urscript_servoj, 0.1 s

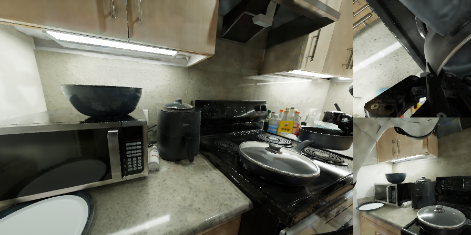R joints -62 37 -2 -81 26 132 -41, 405 -681 128, 39 -12 -91, 57 81 14, 6. Camera 262 427 331, 88 -42 -21, -42 -91 3
servoj([-1.0734, 0.6446, -0.0433, -1.4160, 0.4525, 2.3100, -0.7101])
rq_move(238)

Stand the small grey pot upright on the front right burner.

servoj([-1.1087, 0.5820, -0.0258, -1.5414, 0.5142, 2.3773, -0.7669])
rq_move(255)
